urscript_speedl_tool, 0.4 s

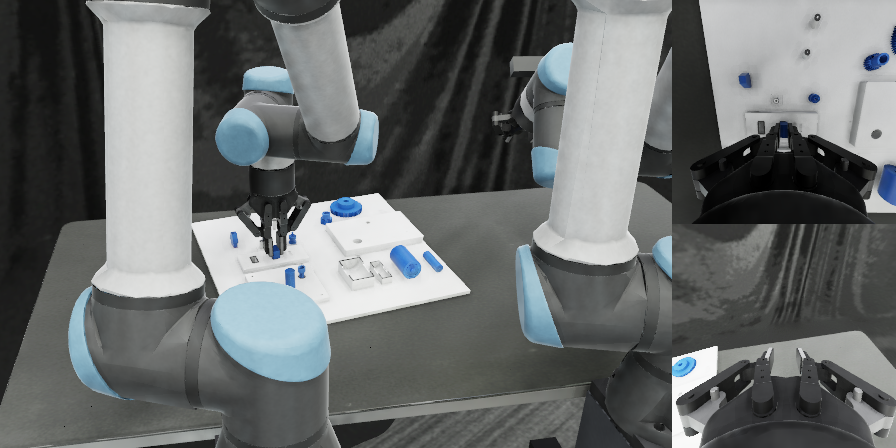R 331 471 1220, 2 64 77, 100 -1 -2, 34. L -104 622 1086, 0 100 0, 94 0 35, 11. Camera 661, 0 47 88, 100 0 0

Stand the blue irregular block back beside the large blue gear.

speedl(in_tool([0.000, 0.000, 0.000, 0.00, 0.00, 0.00]), a=5) # right
rq_move(153) # right
speedl(in_tool([0.002, 0.001, -0.026, 0.00, 0.00, 0.00]), a=5) # left
rq_move(255) # left
